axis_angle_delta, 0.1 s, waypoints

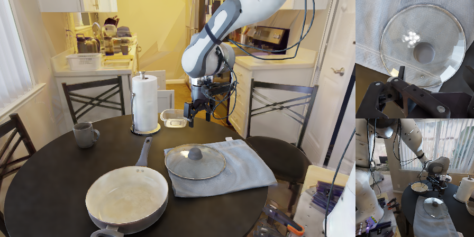R 539 -170 193, -3 2 -100, 29 96 1, 88. Camera 135 564 600, 52 -75 -42, -82 -57 -1

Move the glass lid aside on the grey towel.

position: 1.8 0.0 -4.5; rotation: -0.03 -0.41 -0.91 1.5
